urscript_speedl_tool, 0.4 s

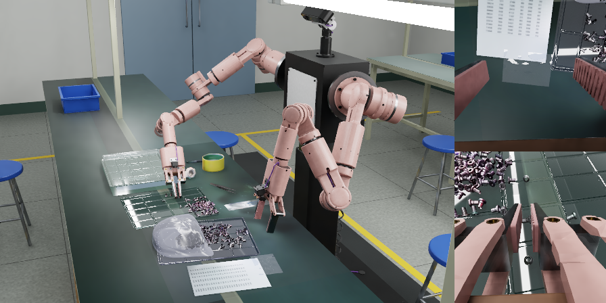R -182 815 1781, 17 65 -74, -97 -1 -23, 10. L 102 716 1346, -23 97 -10, -34 2 94, 81. Camera 837, 0 34 94, 100 0 0

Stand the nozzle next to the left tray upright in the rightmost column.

speedl(in_tool([-0.007, -0.002, 0.006, 0.00, 0.00, 0.00]), a=5) # right
rq_move(255) # right
speedl(in_tool([0.000, 0.000, 0.000, 0.00, 0.00, 0.00]), a=5) # left
rq_move(0) # left
